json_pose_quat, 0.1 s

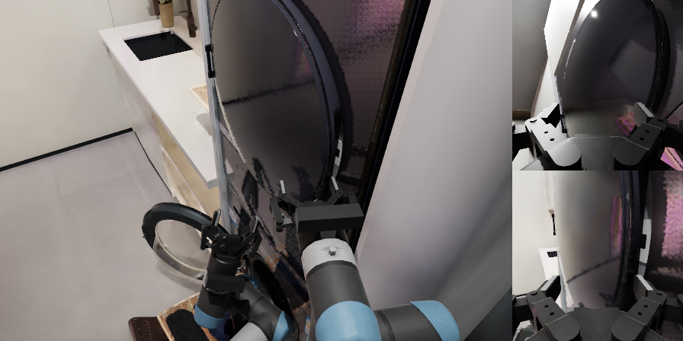R 324 163 1286, 83 55 -3, 55 -83 2, 85. L 337 331 1092, 53 -3 85, 50 -79 -34, 85. Camera -127 11 1735, 65 37 -66, 49 -87 -1
{"right": {"position": [0.324, 0.163, 1.286], "rotation": [0.194, -0.685, -0.213, -0.669], "gripper": 0.085}, "left": {"position": [0.337, 0.331, 1.092], "rotation": [0.306, -0.257, 0.102, -0.911], "gripper": 0.085}}

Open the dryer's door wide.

{"right": {"position": [0.316, 0.174, 1.286], "rotation": [0.202, -0.680, -0.216, -0.671]}, "left": {"rotation": [0.306, -0.256, 0.102, -0.911]}}
